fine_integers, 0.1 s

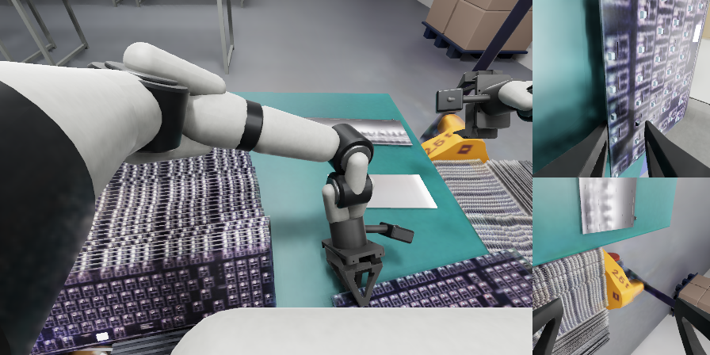R 586 -383 158, 71 0 -71, 71 0 71, 89. L 232 -101 21, -68 -18 -71, -69 -17 70, 27. Base. Camera 65 60 481, 70 -1 -72, 0 -100 1
58602,-38278,15836,17575,17590,7278,8899,23223,-10110,2110,19312,-15082,-6102,2736,0,0,0

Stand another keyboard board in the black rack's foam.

58601,-38264,15831,17580,17583,7270,9000,23136,-10088,2120,19269,-15066,-6144,0,-7,-1,-3
